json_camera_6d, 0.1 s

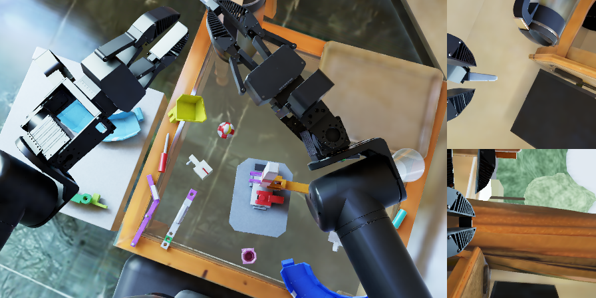R -7 -193 697, -66 -75 0, 75 -66 7, 13. L -70 -180 704, 71 -70 12, -29 -44 -85, 28. Camera 1086, 0 -19 -98
{"right": {"position": [-0.007, -0.193, 0.697], "rotation": [0.052, -0.045, -0.998, 0.752, -0.656, 0.069], "gripper": 0.013}, "left": {"position": [-0.070, -0.180, 0.704], "rotation": [-0.645, -0.565, 0.514, -0.289, -0.442, -0.849], "gripper": 0.028}}

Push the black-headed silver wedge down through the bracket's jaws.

{"right": {"position": [-0.005, -0.193, 0.698], "rotation": [0.020, -0.034, -0.999, 0.737, -0.675, 0.037], "gripper": 0.000}, "left": {"position": [-0.070, -0.180, 0.703], "rotation": [-0.644, -0.566, 0.514, -0.289, -0.443, -0.849], "gripper": 0.030}}
